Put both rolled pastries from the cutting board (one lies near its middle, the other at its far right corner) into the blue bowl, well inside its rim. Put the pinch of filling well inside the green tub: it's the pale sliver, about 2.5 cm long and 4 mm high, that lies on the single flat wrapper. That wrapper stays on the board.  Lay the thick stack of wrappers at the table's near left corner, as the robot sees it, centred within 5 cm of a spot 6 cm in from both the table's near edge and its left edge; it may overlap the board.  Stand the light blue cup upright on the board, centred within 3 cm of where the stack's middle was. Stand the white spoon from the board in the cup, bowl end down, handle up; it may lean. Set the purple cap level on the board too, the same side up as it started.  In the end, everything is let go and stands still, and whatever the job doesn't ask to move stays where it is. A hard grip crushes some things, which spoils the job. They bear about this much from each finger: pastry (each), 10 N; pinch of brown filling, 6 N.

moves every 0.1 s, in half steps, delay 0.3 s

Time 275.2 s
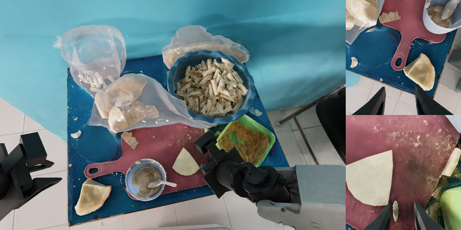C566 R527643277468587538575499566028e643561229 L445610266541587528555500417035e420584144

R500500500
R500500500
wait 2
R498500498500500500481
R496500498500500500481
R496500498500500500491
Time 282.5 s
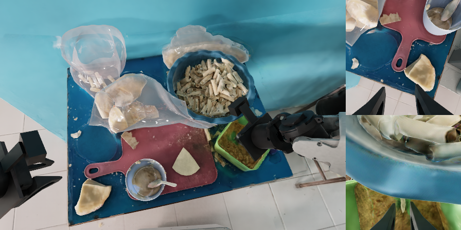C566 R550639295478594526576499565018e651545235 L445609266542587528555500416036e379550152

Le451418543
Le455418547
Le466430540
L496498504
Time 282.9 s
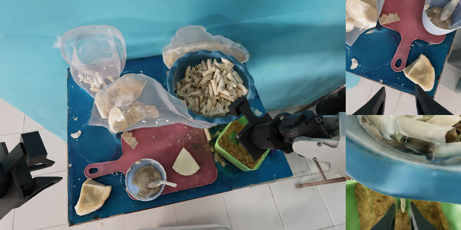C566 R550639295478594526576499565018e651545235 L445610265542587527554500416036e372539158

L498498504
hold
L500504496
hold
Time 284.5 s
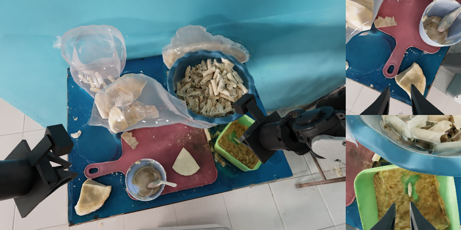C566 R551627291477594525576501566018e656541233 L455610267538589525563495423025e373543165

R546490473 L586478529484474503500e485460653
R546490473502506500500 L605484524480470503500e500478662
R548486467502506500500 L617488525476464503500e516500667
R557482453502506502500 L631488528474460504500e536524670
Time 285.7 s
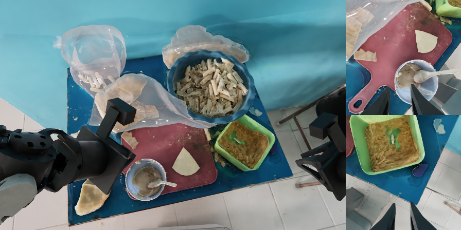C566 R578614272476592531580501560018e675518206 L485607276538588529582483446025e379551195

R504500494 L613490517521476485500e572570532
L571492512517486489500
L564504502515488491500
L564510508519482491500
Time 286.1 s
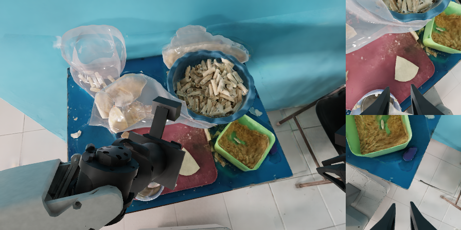C566 R584613270478592532581500559018e678513200 L508606280536581546591480464025e390562206

L560508506515486491500
L574512496515490491500
L572516506520484493500e582570471
L556520507516486493500e574564462
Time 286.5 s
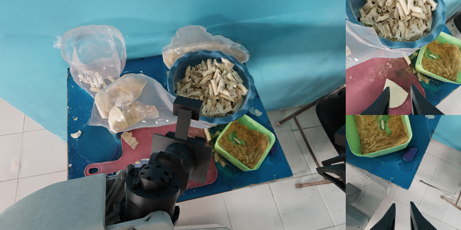C566 R584613270478592532581500559018e678513200 L519607282534573559594479472025e401572206

L549546493514486493500
L532564496518482493500
L518560497514486497500e548540443
L504562498514488499500e544538429
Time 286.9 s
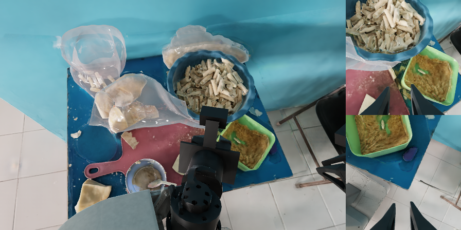C566 R584613270478592532581500559018e678513200 L529609285530561573595479478025e413582201

L498564498518484499500
L503564490514488499500
L500556494506494500500e535522444
L494536508506496498500e536522442
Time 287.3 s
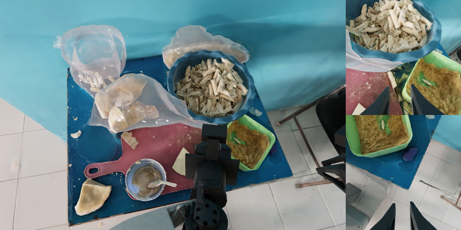C566 R584613270478592532581500559018e678513200 L528621287521550584597481487025e420588192

L494534508504494498500
L505536488
L506526496e526512467
L501514510e532514466
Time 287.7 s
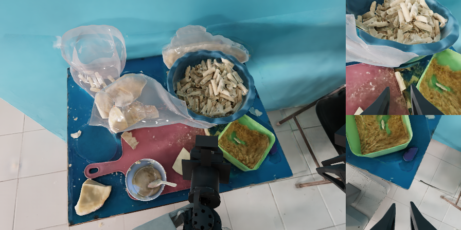C566 R584613270478592532581500559018e678513200 L526629289517545588598482490025e426592184

L504514506
L512520495
L506516500e523508477
L502514506e528510476
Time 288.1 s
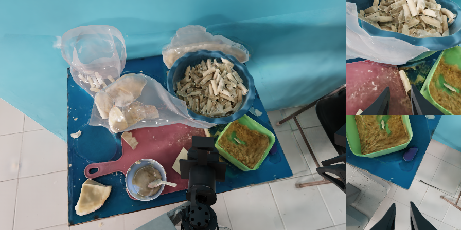C566 R584613270478592532581500559018e678513200 L526632290517545588598481490025e429594179

L504512500
L510510493
L506504494
L504502498
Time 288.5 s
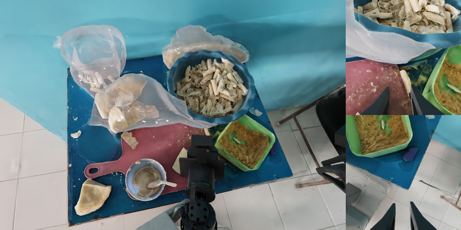C566 R584613270478592532581500559018e678513200 L526635291517545588598481490025e432595177

L504502498
L504502498
L502502496
hold
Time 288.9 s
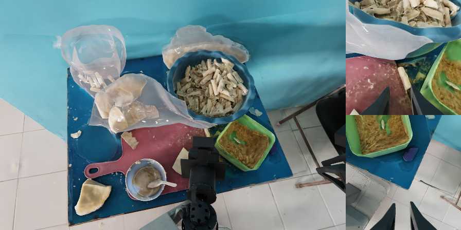C566 R584613270478592532581500559018e678513200 L526635291518545587598481490025e433595176

hold
hold
hold
L502504504
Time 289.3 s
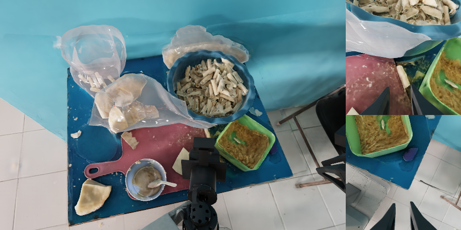C566 R584613270477592532581500559018e678513200 L527635291518546587598481490025e433595176

L505506510
L505506512
L507504512e527508488
L505502514e531510484
L505502510
L514512499
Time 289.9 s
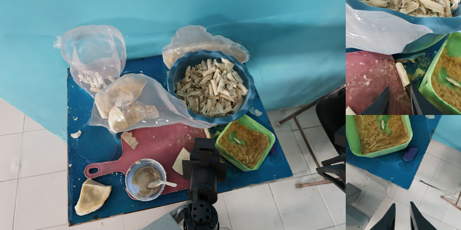C566 R584613270477592532581500559018e678513200 L528637292519546587598482489025e435596176

L508512504
L505506510
L505504512e524506493
L507504514e527506492
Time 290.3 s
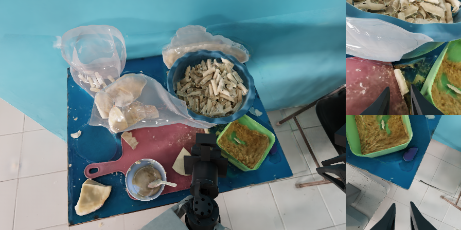C566 R584613270477592532581500559018e678513200 L528639294518546587598481490025e439597175

L505502512
L508508504
L508510506
L506506508
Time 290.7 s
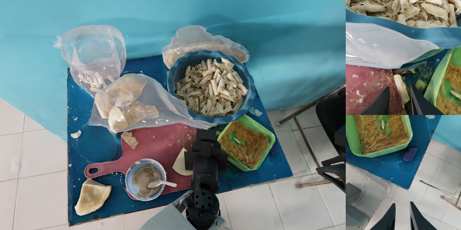C566 R584613270477592532581500559018e678513200 L529639297518545587598481490025e442598174

L506504508
L506502508e516504497
L504504506e516504495
L502504502
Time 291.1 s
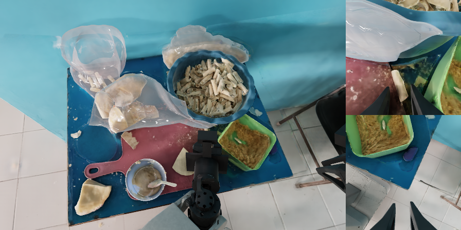C566 R584613270477592532581500559018e678513200 L530642297518546587598481490025e444598174

L500508498
L500510498
L500508498
L500510498
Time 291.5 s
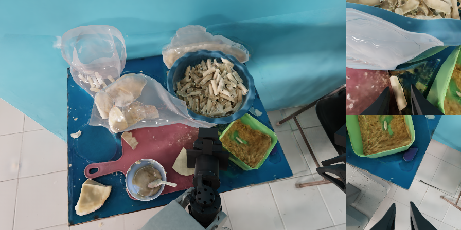C566 R584613270477592532581500559018e678513200 L530642298518545587598481490025e446598174

L500512498
L500500500500500500500
hold
hold
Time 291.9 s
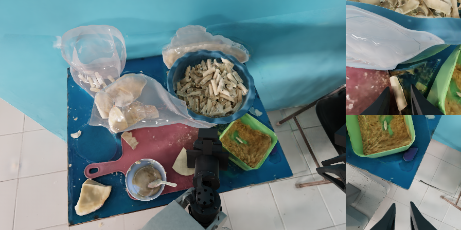C566 R584613270477592532581500559018e678513200 L530642299518544588598481490025e446598174

hold
L498504500500500500485
L496502500500500500485
L496502500500500500492
L496502502
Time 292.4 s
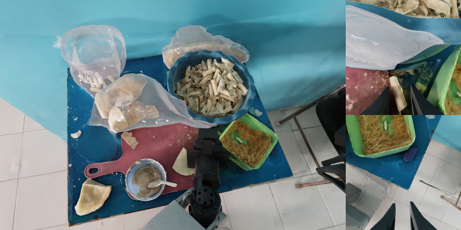C566 R584613270477592532581500559018e678513200 L531642299518544588598481490018e446598174

hold
hold
hold
hold
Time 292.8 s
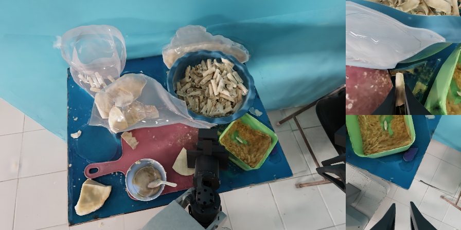C566 R584613270477592532581500559018e678513200 L531642298518545588598481490010e446598174

L496490496
L494480492
L494484492
L496494496
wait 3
L496500500
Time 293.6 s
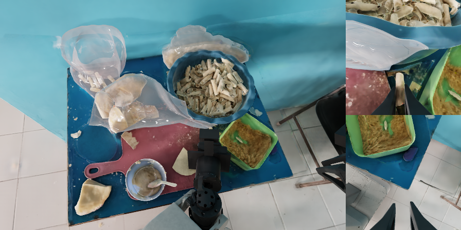C566 R584613270477592532581500559018e678513200 L531639297519544588597480489010e445598173

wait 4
L497486480
L493474457
L499452442496504500500
L506438440492510502500
